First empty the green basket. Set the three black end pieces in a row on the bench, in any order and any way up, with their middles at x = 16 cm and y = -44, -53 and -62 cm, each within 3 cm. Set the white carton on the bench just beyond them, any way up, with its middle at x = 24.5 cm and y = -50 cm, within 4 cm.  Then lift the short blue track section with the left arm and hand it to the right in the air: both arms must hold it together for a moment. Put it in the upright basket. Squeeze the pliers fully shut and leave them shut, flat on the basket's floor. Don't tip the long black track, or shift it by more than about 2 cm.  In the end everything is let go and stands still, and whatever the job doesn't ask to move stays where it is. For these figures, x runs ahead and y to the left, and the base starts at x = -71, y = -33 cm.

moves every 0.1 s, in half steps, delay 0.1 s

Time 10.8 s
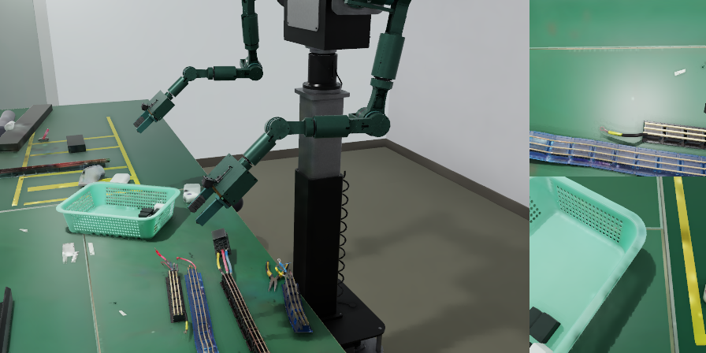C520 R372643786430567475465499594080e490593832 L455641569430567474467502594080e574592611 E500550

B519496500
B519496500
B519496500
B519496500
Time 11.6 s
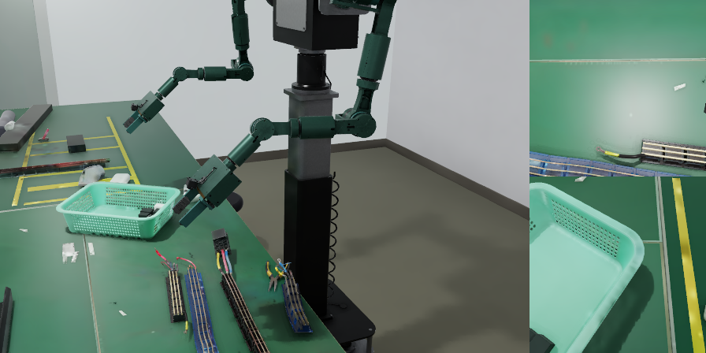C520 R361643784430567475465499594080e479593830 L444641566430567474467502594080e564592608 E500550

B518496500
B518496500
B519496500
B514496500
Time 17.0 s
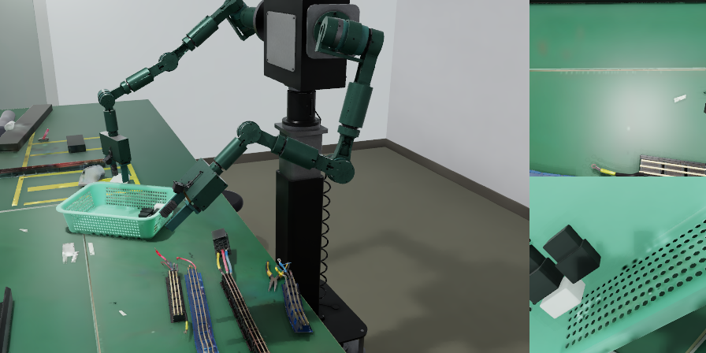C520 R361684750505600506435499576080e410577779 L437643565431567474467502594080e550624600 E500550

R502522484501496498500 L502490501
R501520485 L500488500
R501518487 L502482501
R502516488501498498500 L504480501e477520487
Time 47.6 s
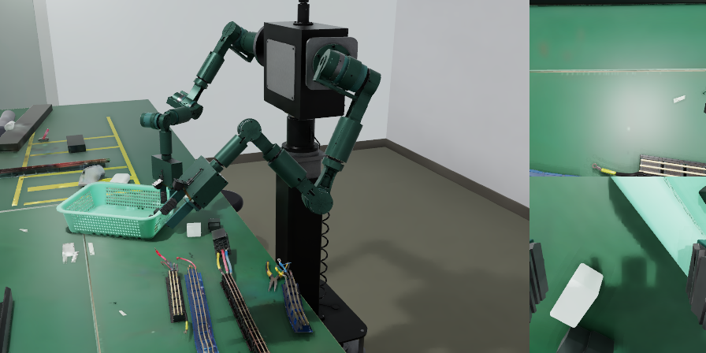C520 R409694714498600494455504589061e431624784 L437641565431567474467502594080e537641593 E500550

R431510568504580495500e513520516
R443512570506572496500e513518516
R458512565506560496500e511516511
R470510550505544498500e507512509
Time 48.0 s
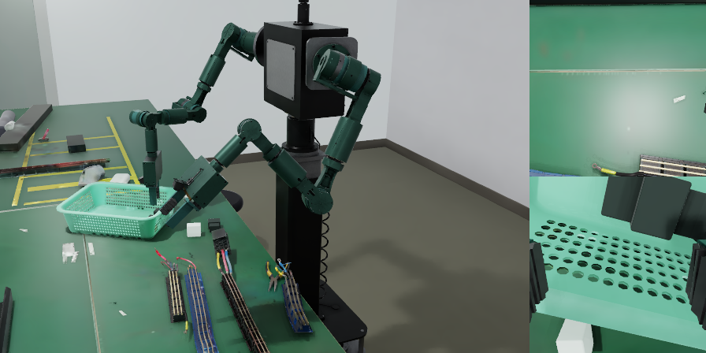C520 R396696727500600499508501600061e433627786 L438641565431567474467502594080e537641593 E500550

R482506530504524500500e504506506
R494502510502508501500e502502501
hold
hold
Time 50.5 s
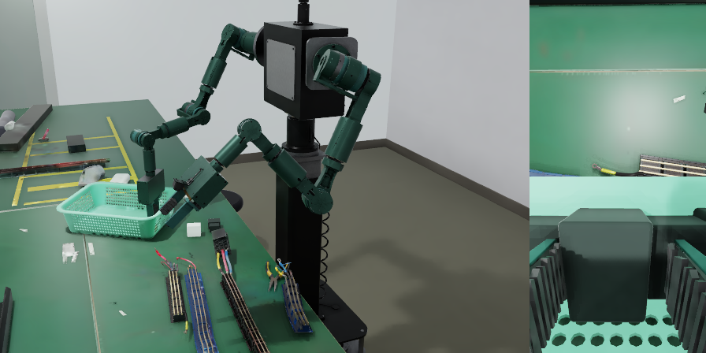C520 R394717733500600500523500597039e437630787 L437641565431567474467502594080e537641593 E500550

R500500500500500500488
R500500500500500500488
R500500500500500500488
R500488500
R500476500
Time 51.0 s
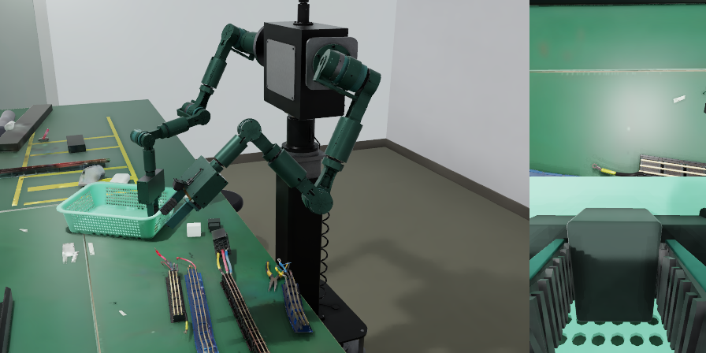C520 R394716733500600500523500597035e437630787 L437641565431567474467502594080e537641593 E500550

R500474500
R500474500
R500472500
R500472500
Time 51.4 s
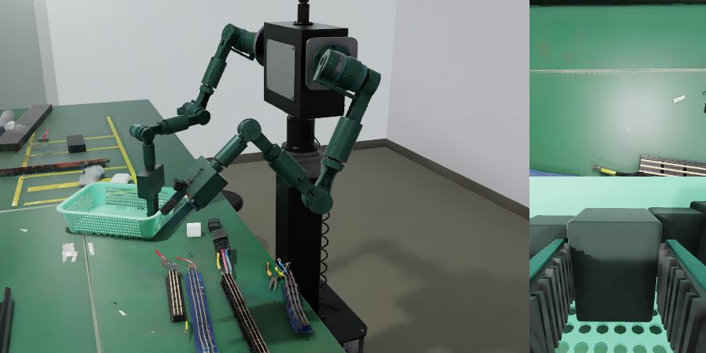C520 R394710733500600500522500597035e436630788 L437641565431567474467502594080e537641593 E500550

R500474500
R500484500
R499484502
R500476500501500503490
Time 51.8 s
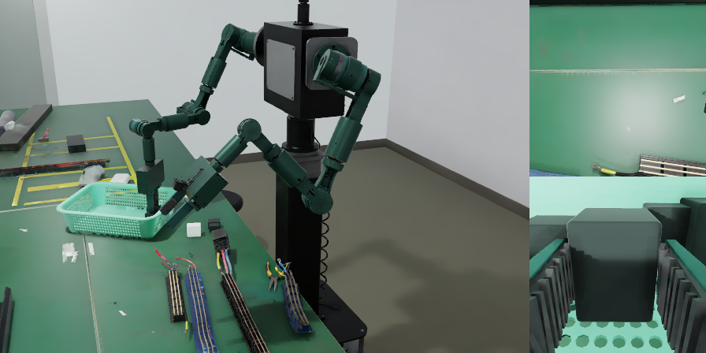C520 R395706733500600500522500597035e436630788 L437641565431567474467502594080e537641593 E500550

R500472500
R500472500500500504490
R500474500
R500474500501500503490
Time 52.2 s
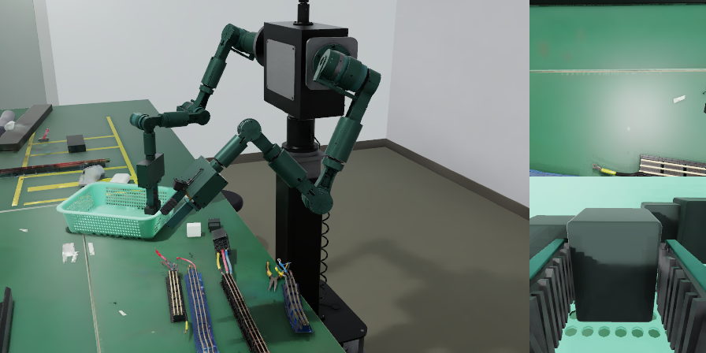C520 R394699732497600500522500597035e436630789 L437641565431567474467502594080e537641593 E500550

R500472500502500505490
R500484500
R500484500
R500476500501502503490
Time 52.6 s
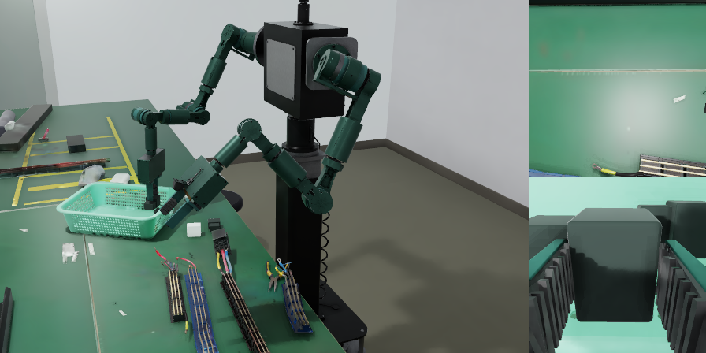C520 R395695733495600502522499597035e436630789 L437641565431567474467502594080e537641593 E500550

R500472500
R500472500500500504490
R498472499
R500472500500500504490
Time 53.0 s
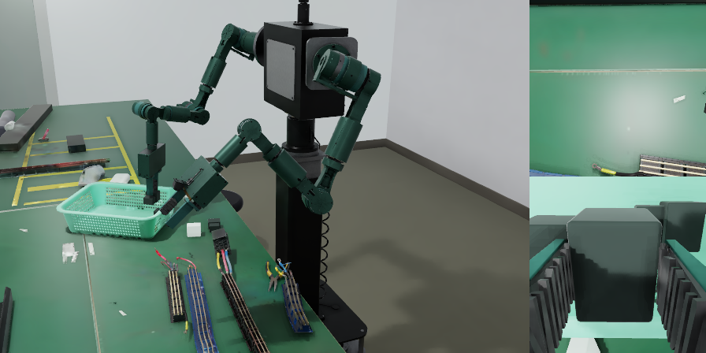C520 R395689733493600502523500597035e435630788 L437641565431567474467502594080e537641593 E500550

R500472500
R500484500
R500496500
hold
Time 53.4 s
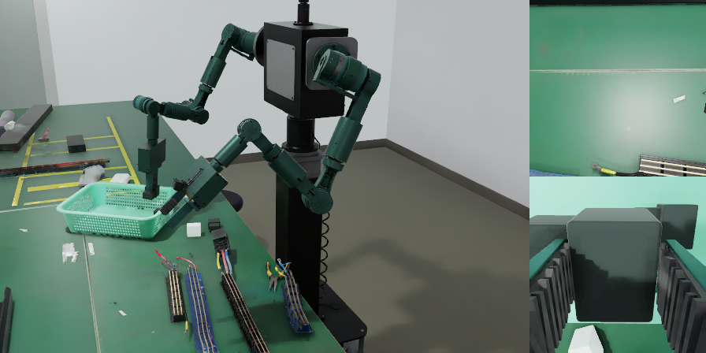C520 R394685733491600502523500597035e435629788 L437641565431567474467502594080e537641593 E500550

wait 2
R505500493500496500490e501500498
R523504473500486500490e503498493
R550508449498472499490e505496487
R574512432497460497490e505494482
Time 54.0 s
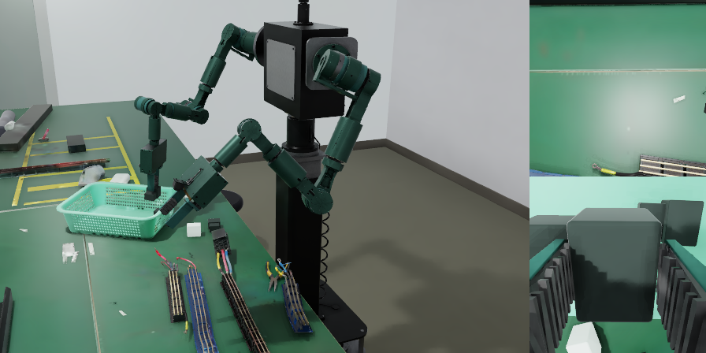C520 R399686728491600501513500599035e435628787 L437641565431567474467502594080e537641593 E500550

R593516425498452495490e504490478
R612518421498446495490e506488474
R622520427498444495490e506486472
R627524444500442496490e506486472
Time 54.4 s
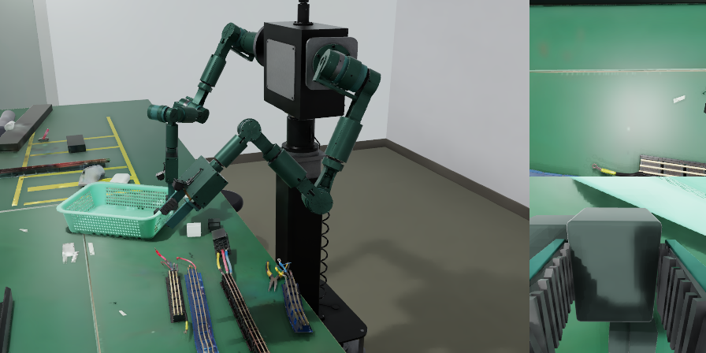C520 R422690712495600497474502597035e436626782 L437641565431567474467502594080e537641593 E500550

R627526461501442496490e506484472
R617528475503446497490e505484472
R603528488505452498490e504484474
R584526500504460500490e504486478
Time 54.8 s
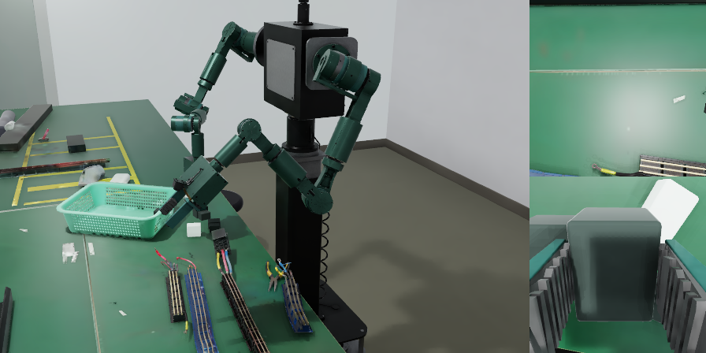C520 R447696706499600498438501579035e437623777 L437641565431567474467502594080e537641593 E500550

R567524504504466500490e503488482
R547520507504474500490e501490485
R526510506502486501490e501494492
R509504504e499498497
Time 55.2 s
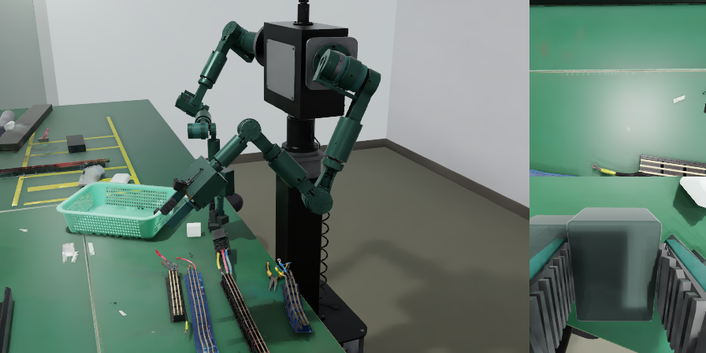C520 R457700707500600500425500566035e438621774 L437641565431567474467502594080e537641593 E500550

R500500500
hold
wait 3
R500512500
R502524501
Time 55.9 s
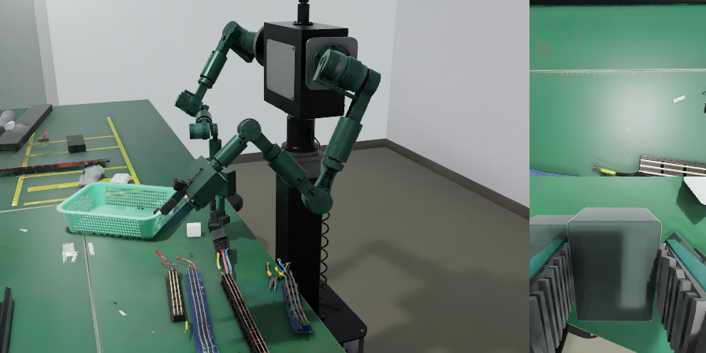C520 R457700707500600500424499565035e438621773 L437641565431567474467502594080e537641593 E500550

R502528501
R502528501
R500528500
R500528500
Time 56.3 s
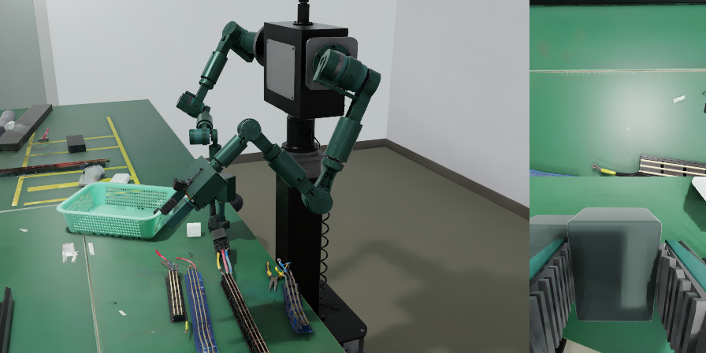C520 R457707707499600500424499565035e439622773 L437641565431567474467502594080e537641593 E500550

R500528500
R500528500
R500526500
R502524501
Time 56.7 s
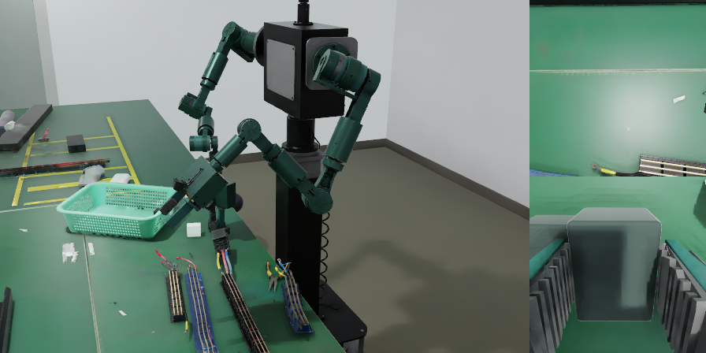C520 R457713708499600500424499565035e441623773 L437641565431567474467502594080e537641593 E500550

R501520498
R501516498
R500508500
hold
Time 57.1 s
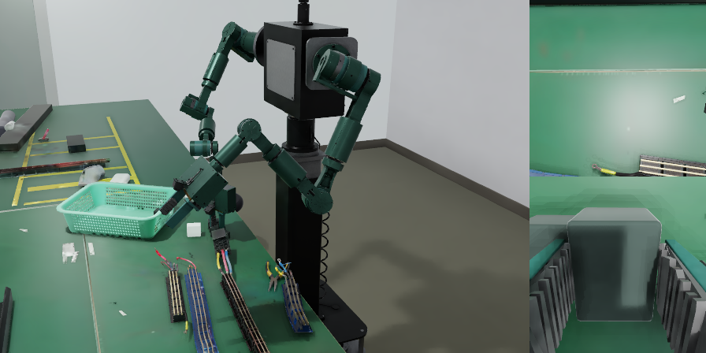C520 R457716708499600500424499565035e443624773 L437641565431567474467502594080e537641593 E500550

R500500500501500498516
R500500500501500498516
R500500500500500500510
hold
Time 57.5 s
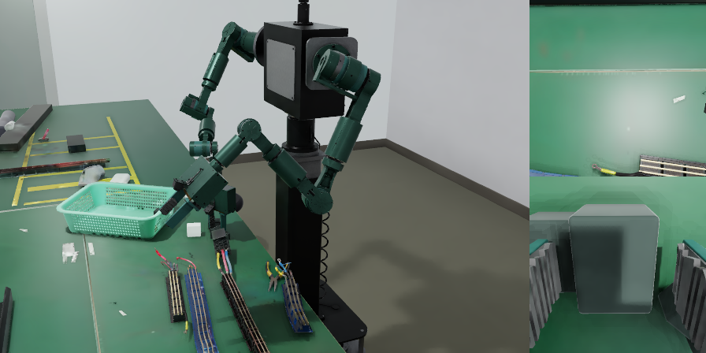C520 R457716708500600501424499565050e443624773 L437641565431567474467502594080e537641593 E500550

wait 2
R500488500
R501476498
R500474500
R500474500
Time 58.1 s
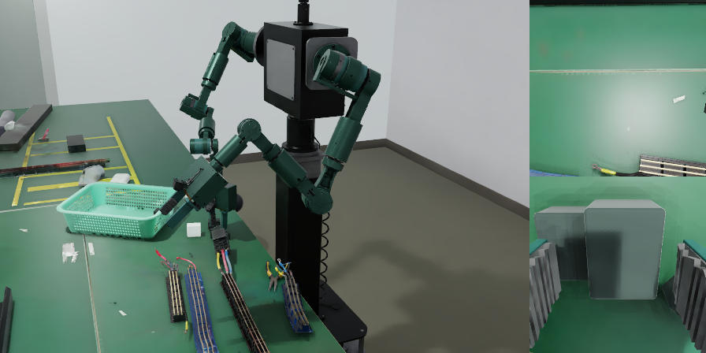C520 R458713707500600500424500565050e442623773 L437641565431567474467502594080e537641593 E500550

R499474502
R498472499
R498472499
R500472500
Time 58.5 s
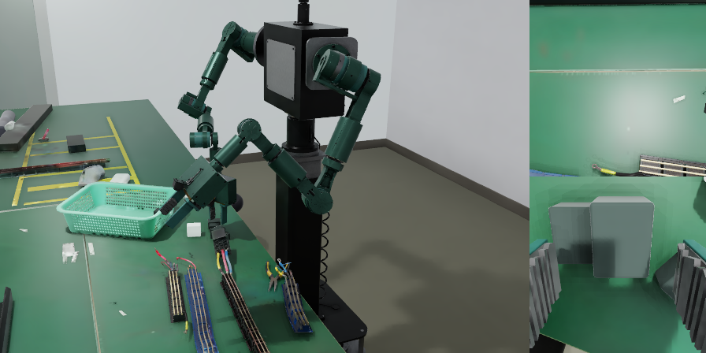C520 R458706707500600500424500565050e440622773 L437641565431567474467502594080e537641593 E500550

R499474502
R499472502
R500484500
hold
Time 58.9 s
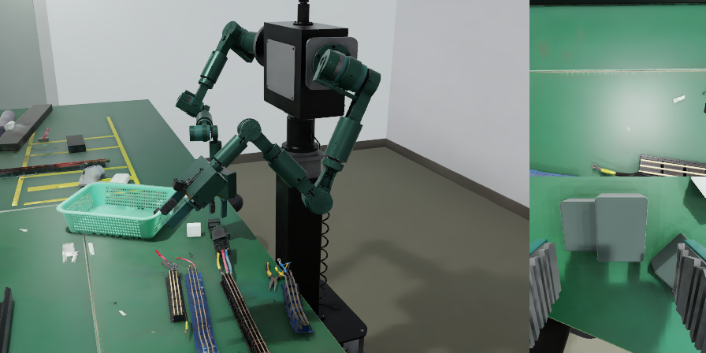C520 R458701707500600500424500565050e438621773 L437641565431567474467502594080e537641593 E500550

hold
hold
R489500506501506498500e495502507
R459496523502526494500e485510528
R420494546503550493500e469520557
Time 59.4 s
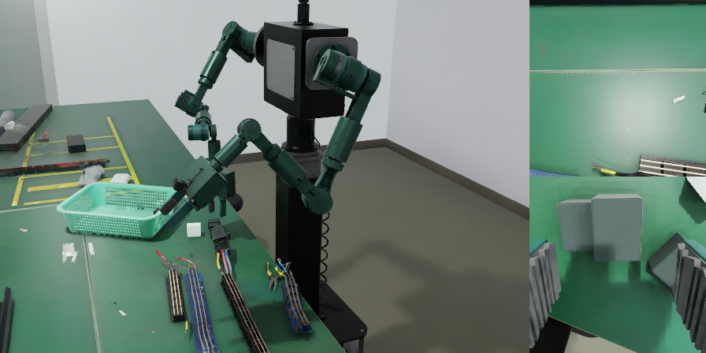C520 R454700709502600500430501571050e436622778 L437641565431567474467502594080e537641593 E500550

R380490572505570493500e459524583
R350484594504580495500e455522599
R331476610504584501500e456516609
R326470628504582506500e458510608
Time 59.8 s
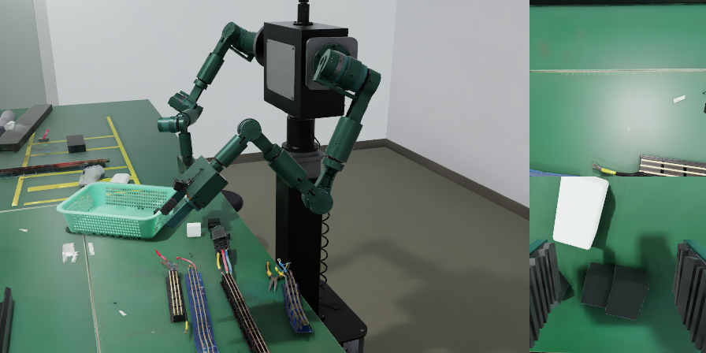C520 R429697724506600500473501596050e429625792 L438641565431567474467502594080e537641593 E500550

R345464624502570507500e466502598
R377466607501556509500e473498580
R425476567502534507500e484496547
R473490526501512503500e494498515
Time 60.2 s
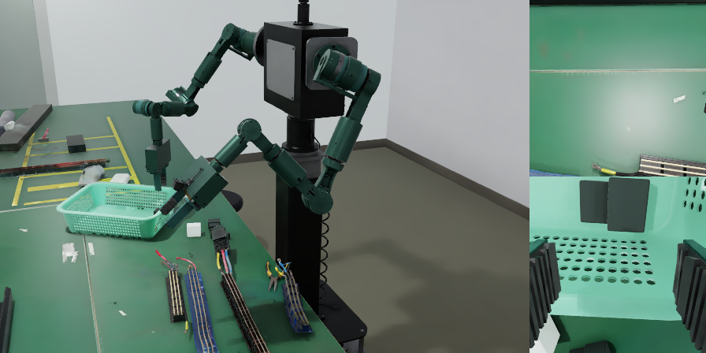C520 R399690747500600500520500598050e422626810 L437641565431567474467502594080e537641593 E500550

R496498505
hold
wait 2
R500514500
R502524501
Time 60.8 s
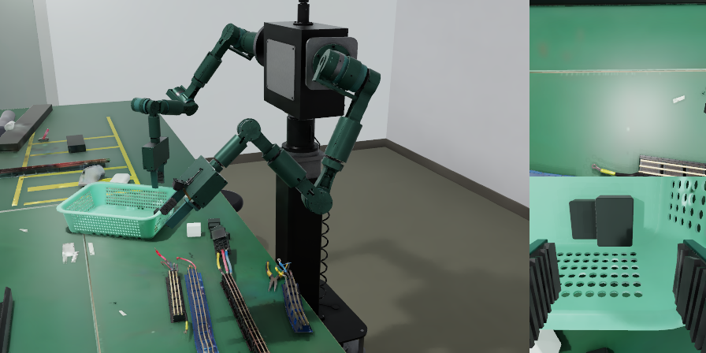C520 R397690749499600500523500597050e422626812 L437641566431567474467502594080e537641593 E500550

R503528499
R501528498
R502528501
R502528501
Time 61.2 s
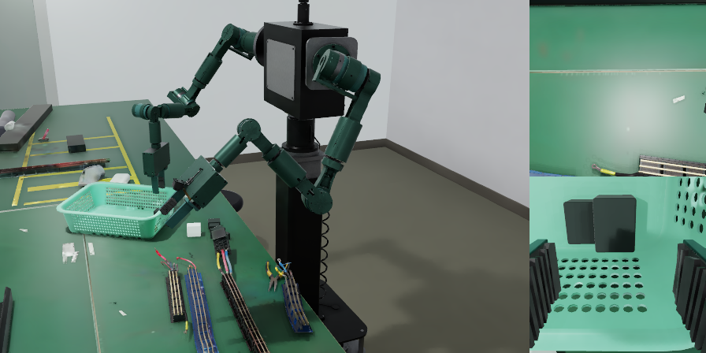C520 R398696749499600500524500597050e424627812 L437641566431567474467502594080e537641593 E500550

R501518498
R501518498
R500524500
R500526500
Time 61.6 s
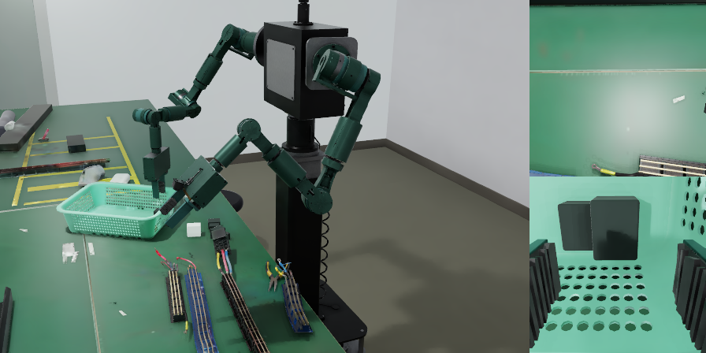C520 R398700749499600500524500597050e425628812 L437641566431567474467502594080e537641593 E500550

R501528498
R503528499
R503528499
R500518500
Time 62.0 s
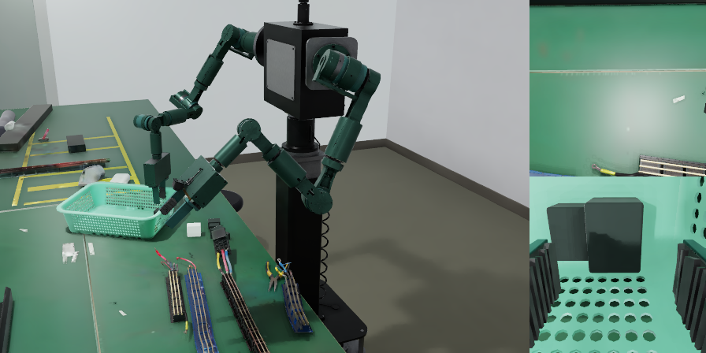C520 R398707748499600500524500597050e427630812 L437641566431567474467502594080e537641593 E500550

R500518500
R500524500
R500528500
R501528498
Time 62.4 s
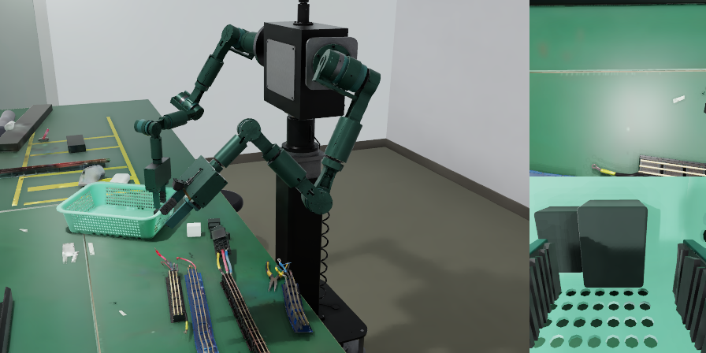C520 R398711749499600500524500597050e428631811 L437641566431567474467502594080e537641593 E500550

R503528499
R502528501
R500518500
R500504500
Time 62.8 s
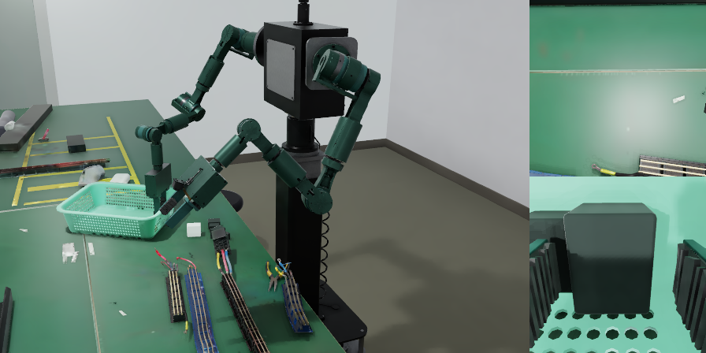C520 R398716749500600500524500597050e429631810 L437641566430567474467502594080e537641593 E500550

hold
R500500500501500498472
R500500500501500498472
R500500500500500500481
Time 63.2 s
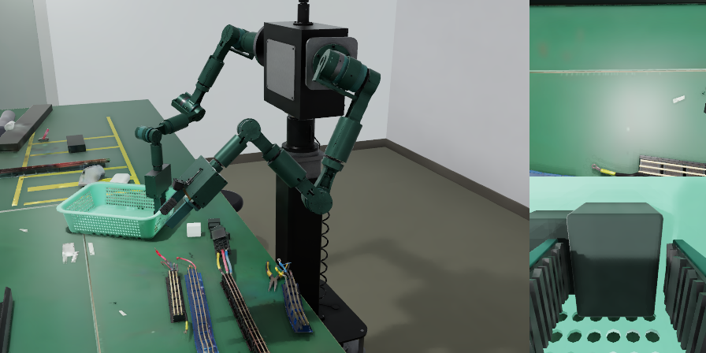C520 R398717748500600500523500597038e429631810 L437641566430567474467502594080e537641593 E500550

R500500500500500500488
R500502500500500500488
R500500500500500500488
R500488500
R500478500
R498472499
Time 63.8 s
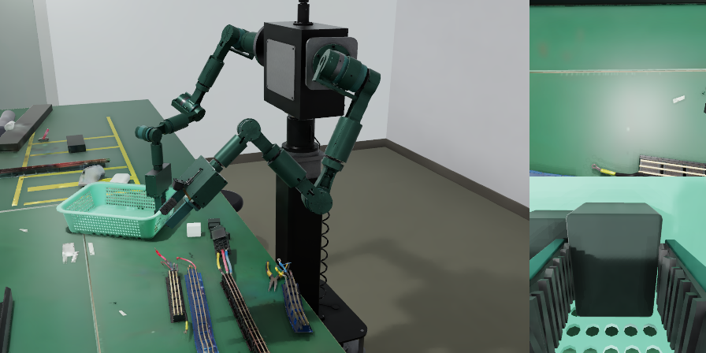C520 R399715748500600501523499597035e429631810 L437641566431567474467502594080e537641593 E500550

R498472499
R500472500
R500474500
R500474500
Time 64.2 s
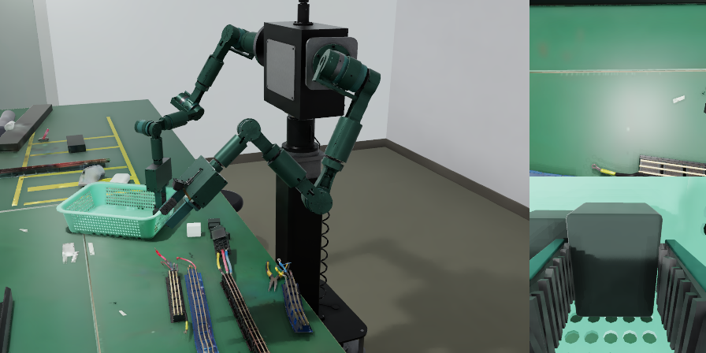C520 R399710749500600501523499597035e428630811 L437641566431567474467502594080e537641593 E500550

R498482499
R498482499501500503490
R500476500
R500472500501500503490
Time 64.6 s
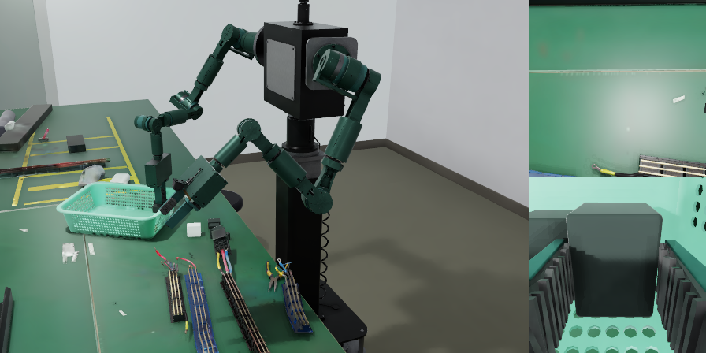C520 R399704748500600501523499597035e427630811 L437641566431567474467502594080e537641593 E500550

R499472502500500504490
R498474499
R498474499500500504490
R500472500
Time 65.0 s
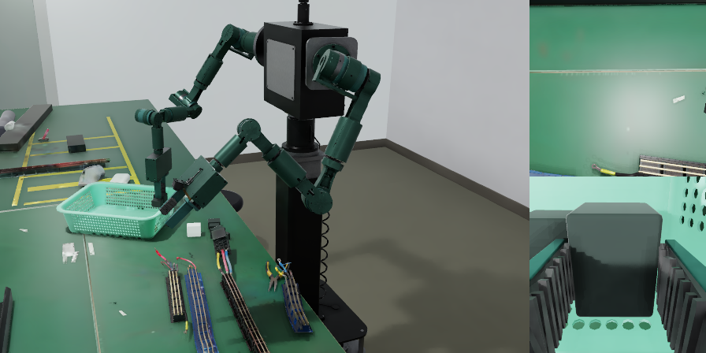C520 R399698748497600501523499597035e425629812 L437641566431567474467502594080e537641593 E500550

R500482500
R497484501501500503490
R500476500502500505490
R501472498
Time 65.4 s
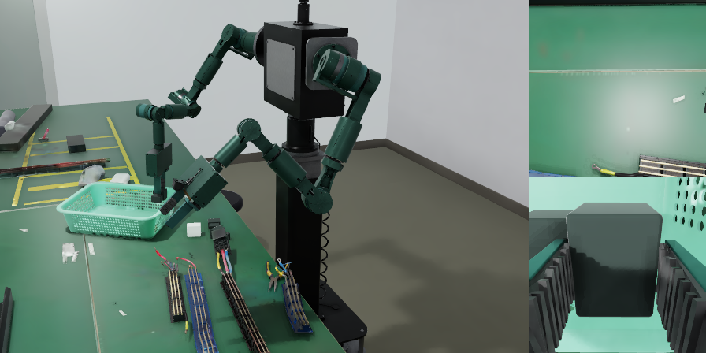C520 R399693748494600503523499597035e424628812 L437641566431567474467502594080e537641593 E500550

R498472499500500504490
R498474499
R500474500500500504490
R500472500
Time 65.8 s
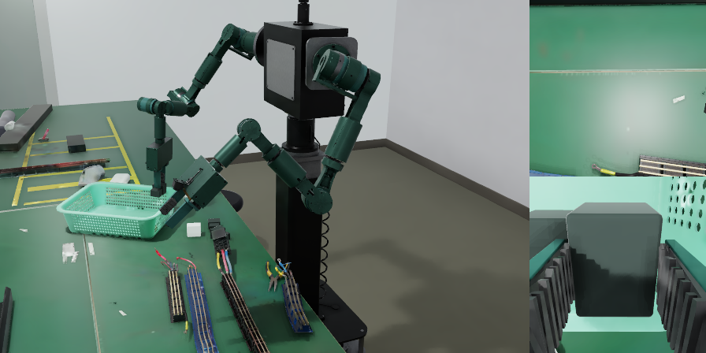C520 R399688748492600503523499597035e423627811 L437641566431567474467502594080e537641593 E500550

R500482500
R498494499
hold
hold
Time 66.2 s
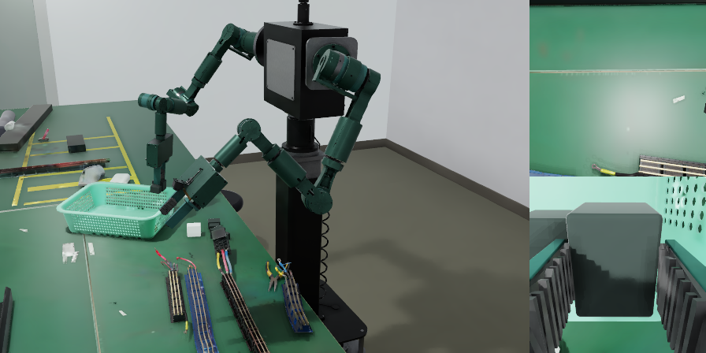C520 R399685748491600503523499597035e423626811 L437641566431567474467502594080e537641593 E500550

hold
R525506497500494500490e506504502
R590516490501482498490e516512508
R660524491500468494490e525520514
R705526506499460487490e531524519
R697516522499464485490e530522518
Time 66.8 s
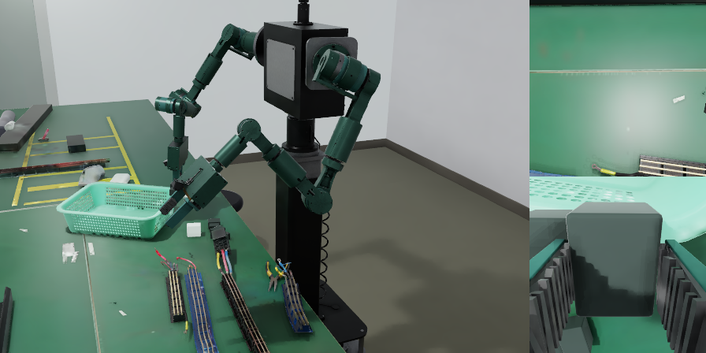C520 R428689747494600501503499600035e426629813 L437641565431567474467502594080e537641593 E500550

R634508524500476489490e519514512
R553502512500490496490e509506505
R507500503
hold
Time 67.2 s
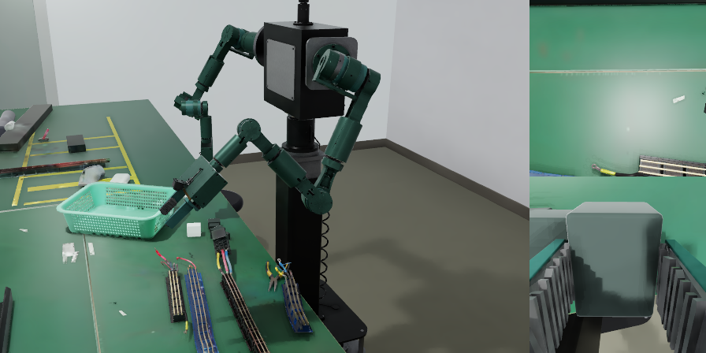C520 R446690751500600501492499600035e430632815 L437641566430567474467502594080e537641593 E500550

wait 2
R501512498
R500524500
R498528499
R500530500
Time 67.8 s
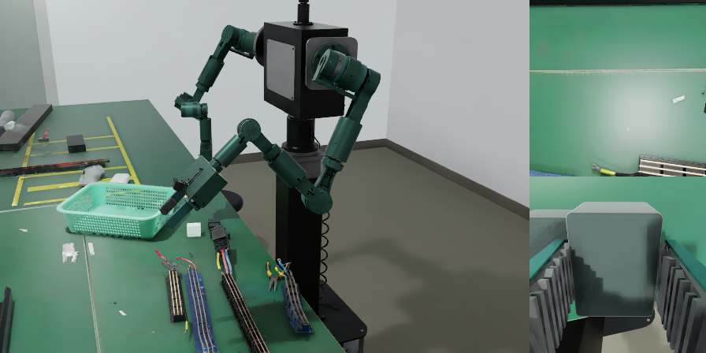C520 R445694750500600500493500600035e430632816 L437641566430567474467502594080e537641593 E500550

R500528500
R502528501
R500526500
R499526502
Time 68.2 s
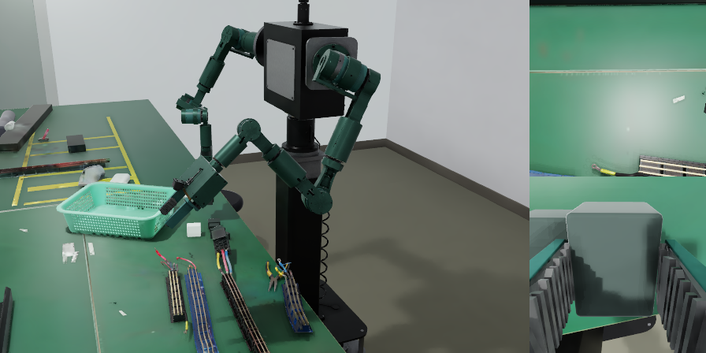C520 R445700750500600500493500600035e432633817 L437641566430567474467502594080e537641593 E500550

R500528500
R502528501
R500528500
R500528500
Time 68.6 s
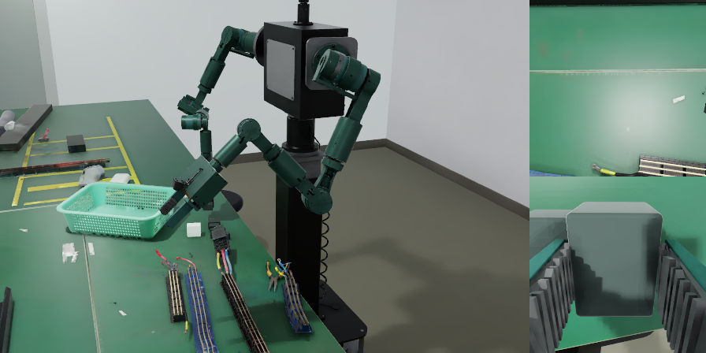C520 R445706751499600501493499600035e434634818 L437641566430567474467502594080e537641593 E500550

R499528502
R500526500
R500526500
R502528501
